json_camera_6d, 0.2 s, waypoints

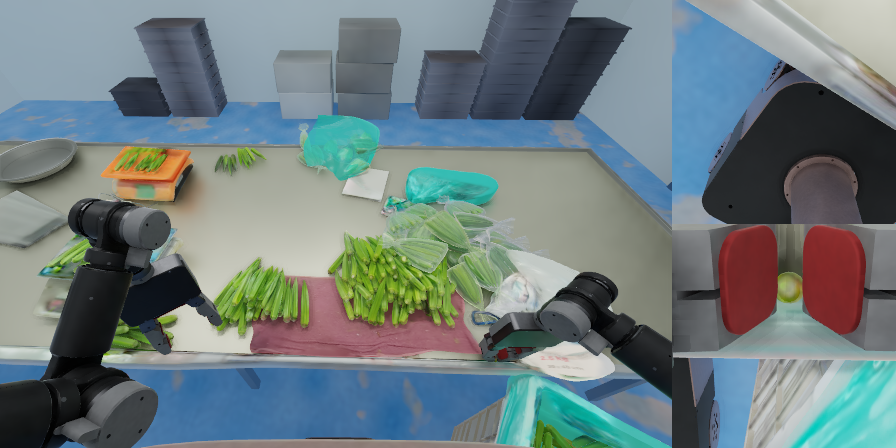R 446 373 824, 1 63 78, 100 3 -3, 12. L -367 277 743, 0 69 72, 85 -38 36, 106. Base. Head 0 47. Camera 864, -1 -69 -73
{"right": {"position": [0.446, 0.373, 0.824], "rotation": [0.040, -0.776, 0.629, 0.999, 0.028, -0.029], "gripper": 0.012}, "left": {"position": [-0.367, 0.277, 0.743], "rotation": [-0.529, -0.613, 0.587, 0.849, -0.385, 0.363], "gripper": 0.106}, "base": [0.000, 0.000, 0.000], "head": [0.000, 0.814]}

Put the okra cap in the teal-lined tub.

{"right": {"position": [0.445, 0.367, 0.816], "rotation": [0.042, -0.773, 0.633, 0.999, 0.029, -0.030], "gripper": 0.011}, "left": {"position": [-0.368, 0.277, 0.743], "rotation": [-0.530, -0.613, 0.586, 0.848, -0.385, 0.364], "gripper": 0.106}, "base": [0.000, 0.000, 0.000], "head": [0.000, 0.814]}
